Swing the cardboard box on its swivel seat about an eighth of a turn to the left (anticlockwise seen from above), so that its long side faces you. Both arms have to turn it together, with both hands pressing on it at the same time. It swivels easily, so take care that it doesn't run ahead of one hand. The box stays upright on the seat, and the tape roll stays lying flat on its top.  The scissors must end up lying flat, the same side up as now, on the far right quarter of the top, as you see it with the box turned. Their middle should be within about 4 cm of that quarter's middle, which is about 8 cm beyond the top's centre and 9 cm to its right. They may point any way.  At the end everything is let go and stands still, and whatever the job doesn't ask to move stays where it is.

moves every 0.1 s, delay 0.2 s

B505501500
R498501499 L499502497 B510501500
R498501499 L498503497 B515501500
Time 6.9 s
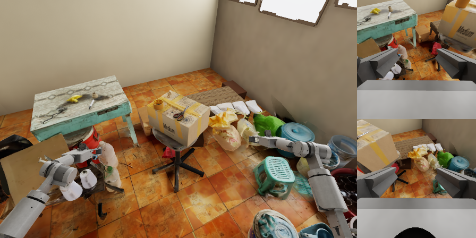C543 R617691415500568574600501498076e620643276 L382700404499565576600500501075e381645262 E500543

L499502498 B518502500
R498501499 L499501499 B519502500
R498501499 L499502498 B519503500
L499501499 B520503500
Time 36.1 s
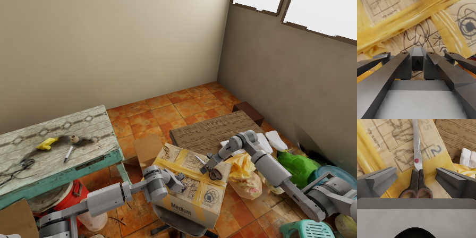C543 R545722385481595526579499561075e605636301 L511719357536589527562499421000e417637290 E500543

R497502509503493503500 L506501498500496500500e498496512
R498500507502493503500 L506501499500496500500e497494516
R499500505501495502500 L503501500
R499501505502495502500 L504502499500498500500
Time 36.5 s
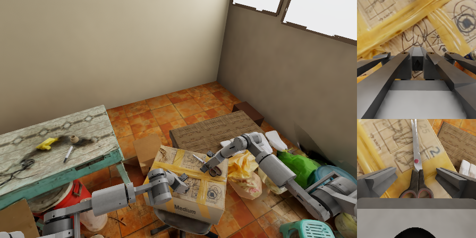C543 R543721389473592528572499570075e608636301 L514719356534589530566500425000e419636292 E500543

R498501505502495502500 L504502500
R498501505501496502500 L504501499500498500500e500494513
R498501504501496502500 L503500499500497501500e498493516
R499501503501497502500 L500501501
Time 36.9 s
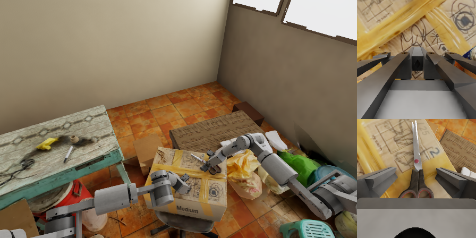C543 R542721391468590529565499576075e610635302 L516720356533589531569499427000e420634294 E500543

R500500503501497502500 L502502500500499500500
R499500503501497501500 L503502500500498500500
R499502502501498501500 L502501499e500494511
R499502502500498501500 L502500499499499500500e498493514
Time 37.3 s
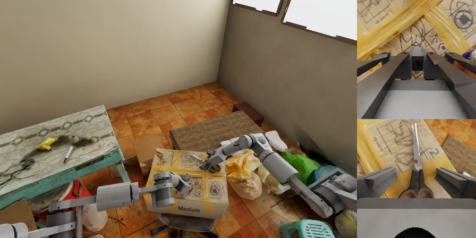C543 R541721393464589528561500579075e611635303 L517720356532589532571500430000e420632298 E500543

R499501502500497501500 L501501500
R500501502 L501502499500498500500
R500501502501498501500 L502501500
R499501502501497502500 L502501500e501494511
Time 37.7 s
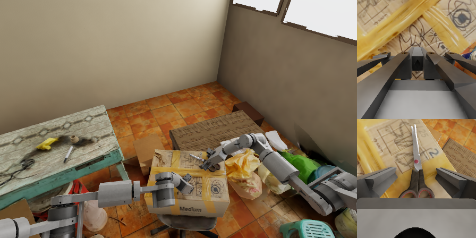C543 R540721394461588528558499582075e611634304 L518720356532589532572499431000e421631301 E500543

R499501502 L501501499500499500500e500493513
R499501501500498501500 L501501500500498500500
R499501502500497501500 L501502500
R500501502500497501500 L502502499499499501500
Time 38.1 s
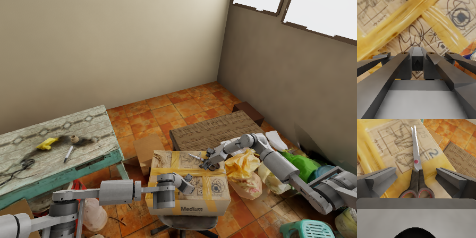C543 R539721395458587528554499584075e611634305 L519720356531589533574499432000e421629304 E500543

R500501501 L501501499e503494509
Le499495509
hold
R501502499 L500502499
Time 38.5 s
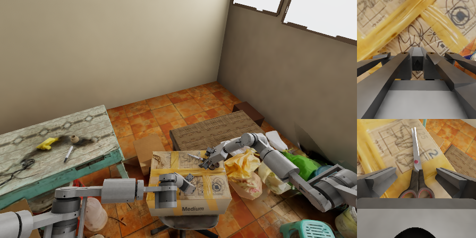C543 R539721396456586527551500586075e611633306 L520720356530589533574500433000e423628305 E500543

L500502499
R500500500 L500500500
hold
R501500499 L500500499
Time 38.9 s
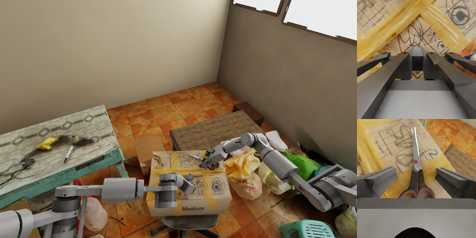C543 R539721396456586527551499586075e611633306 L520720356530589533575499433000e423627306 E500543

R501499499 L499499500
L499499500
hold
hold
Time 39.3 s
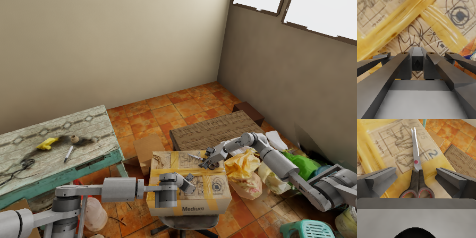C543 R539720396456586526551500586075e611633306 L520720356530590533575499433000e423627306 E500543

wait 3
R500489500 L500489500500500500540
R500478500 L500478499500500500540
R503464498 L497464498500500500540
R504453496 L495453496500500500540
R510450491 L489451492500500500534e485492518
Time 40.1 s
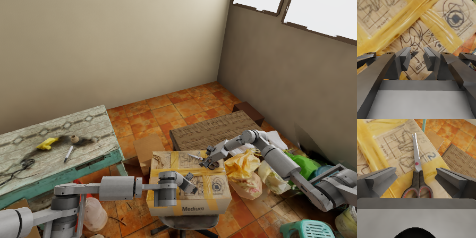C543 R539714395457586526552501585075e613633306 L519714355529590532575499433034e421627308 E500543

R515451486 L486451486500500500523e483493517
R519453483 L481453484501500501508
R519453482 L481454482
R512475489 L489475490
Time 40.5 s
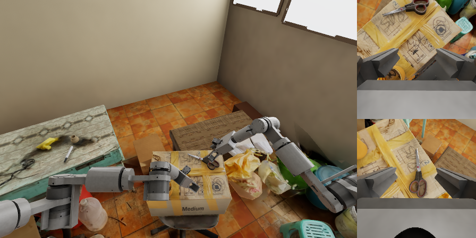C543 R543696391457587526552500585075e620633306 L515695351529590532575500433073e415624313 E500543

R503494498 L497494498
hold
hold
hold
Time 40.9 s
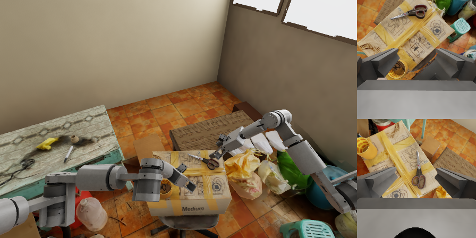C543 R548684386457586526552500585075e625633305 L510683347529590533575500433073e413624315 E500543

hold
hold
hold
hold
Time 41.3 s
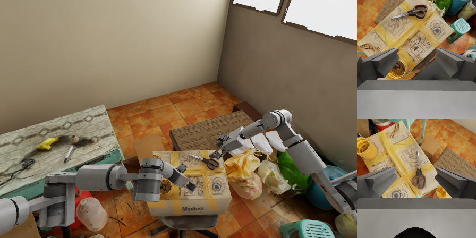C543 R548684386457586526552500585075e625633305 L510683347529590533575500433073e413624315 E500543

hold
hold
hold
hold
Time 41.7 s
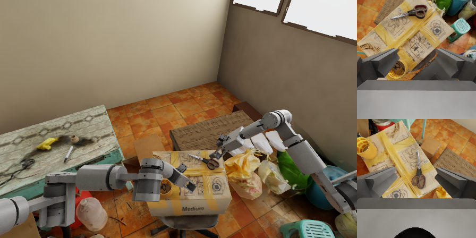C543 R548684386457586526552500585075e625633305 L510683347529590533575500433073e413624315 E500543

hold
hold
hold
hold
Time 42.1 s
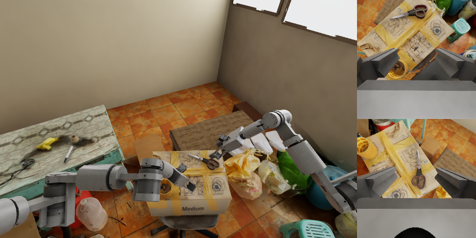C543 R548684386457586526552500585075e625633305 L510683347529590533575500433073e413624315 E500543

done
